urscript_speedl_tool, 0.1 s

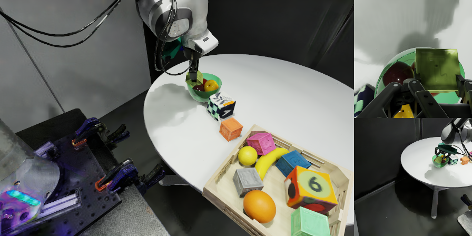R 70 381 666, 9 96 27, 12 -28 95, 46. Camera 488, -1 69 73, 100 1 0

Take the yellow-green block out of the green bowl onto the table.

speedl(in_tool([-0.001, 0.022, -0.075, 0.01, 0.02, 0.00]), a=5)
rq_move(240)
